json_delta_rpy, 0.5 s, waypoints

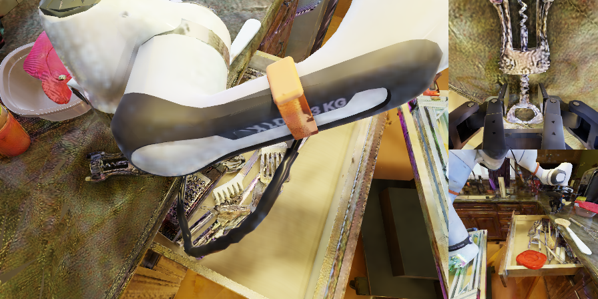R 737 64 11, 0 1 -100, 23 -97 -1, 40. Camera 593 288 514, 3 -45 -89, -100 -7 0

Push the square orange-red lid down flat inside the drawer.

{"arm": {"position": {"x": -3.5, "y": -1.9, "z": 11.3}, "rotation": {"roll": -0.6, "pitch": 0.1, "yaw": -0.5}, "grip": 0.44}}
